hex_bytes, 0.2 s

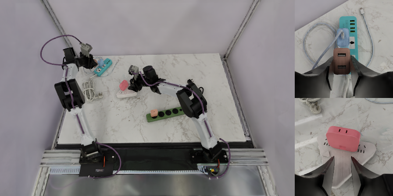R -136 867 601, -89 36 27, 32 7 95, 31. L -400 844 787, 46 48 75, 84 3 -54, 27. Camera 949, -3 86 50, 100 3 0

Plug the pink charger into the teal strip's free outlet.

7FC7FD804800800800A547FA80980F8017F67F2FFF
